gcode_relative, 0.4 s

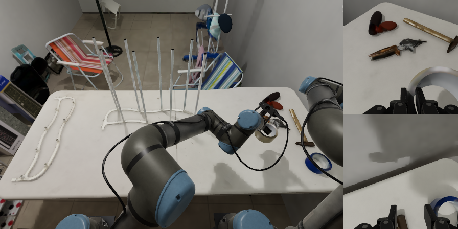R 416 -896 190, -22 -36 -91, -93 36 9, 39. L 443 -494 202, 41 -60 -69, -83 -56 0, 15. Camera -60 -19 927, 62 -2 -78, -2 -100 1

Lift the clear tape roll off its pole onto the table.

T1 G91 G1 X-0.2 Y0.0 Z0.0 A0.0 B0.0 C-0.1 S39.8
T2 G91 G1 X-15.5 Y-95.6 Z-64.0 A0.0 B0.0 C0.0 S0.0
